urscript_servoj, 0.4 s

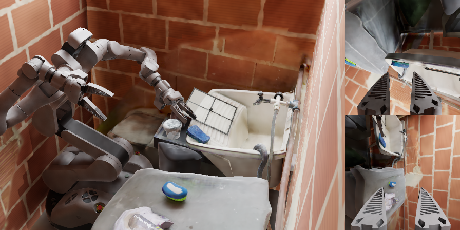R joints -99 -46 124 -167 28 -38 70, 328 -344 292, 94 -2 -35, 35 -3 94, 119. L joints 23 63 35 -147 75 -19 -60, 551 41 35, 82 -37 -44, 26 92 -29, 80. Camera 983 -1406 1088, -28 78 -56, 94 34 0
servoj([-1.7358, -0.8051, 2.1662, -2.9226, 0.4886, -0.6549, 1.2218]) # right
rq_move(2) # right
servoj([0.4041, 1.0923, 0.6125, -2.5667, 1.3005, -0.3300, -1.0425]) # left
rq_move(86) # left

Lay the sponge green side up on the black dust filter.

servoj([0.3420, 1.0740, 0.6424, -2.5320, 1.2797, -0.4157, -1.0354]) # left
rq_move(81) # left
